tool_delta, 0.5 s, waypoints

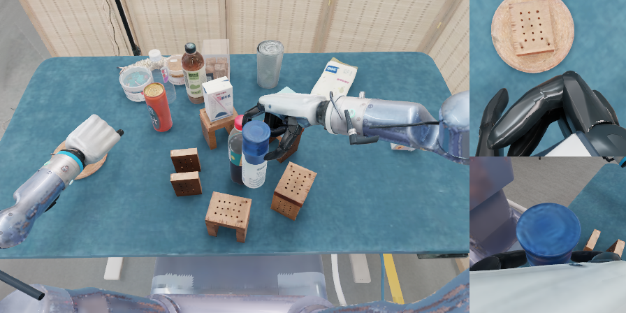R 37 457 313, -60 65 -47, -60 2 80, 48, tips -12 93 119, -24 133 140, -27 79 86, -39 82 70, -56 79 65. L -348 613 419, -32 92 24, 60 0 80, 94, tips 13 76 133, 26 158 138, 30 80 88, 41 82 68, 57 79 64. Camera 712, -1 84 54, 100 2 0

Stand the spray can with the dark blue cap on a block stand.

R541494561514500485452t500500500i500500500 L583474569512501472498t500500500i500500500
